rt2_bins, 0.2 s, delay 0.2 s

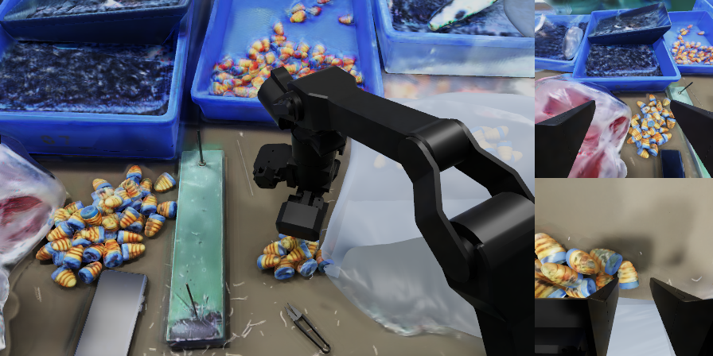R 407 -117 29, 7 -9 -99, 95 -31 9, 36. L 352 301 291, 77 -2 -64, -4 -100 -1, 86. Camera -7 -40 632, 61 0 -79, -1 -100 0

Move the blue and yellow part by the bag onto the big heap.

0 129 128 125 128 128 128 148 128 128 128 128 128 128 0
